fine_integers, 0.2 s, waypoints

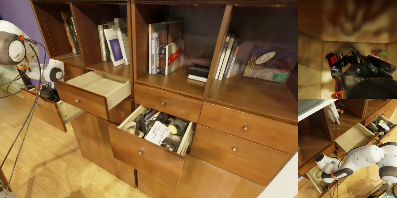R 441 365 -293, -34 -1 -94, -11 99 3, 16. Camera 101 -595 320, 72 44 -53, 53 -85 2
44056,36505,-29268,1616,-27878,-190,1648

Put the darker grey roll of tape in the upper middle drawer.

43901,36398,-26480,1596,-27864,-215,0
